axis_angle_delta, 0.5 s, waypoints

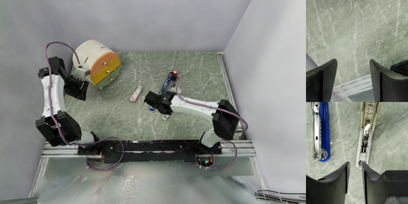R 214 -98 99, 57 -25 -78, -47 -88 -7, 21. L 246 377 178, 29 -15 -94, -42 -91 2, 52. Camera -185 -7 936, 46 -1 -89, -1 -100 1

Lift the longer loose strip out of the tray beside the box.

right position: 5.8 5.2 2.7; rotation: 0.01 -0.08 1.00 26.6; gripper: 1.5
left position: 0.0 0.0 0.0; rotation: 0.13 0.77 -0.63 0.1; gripper: 5.2
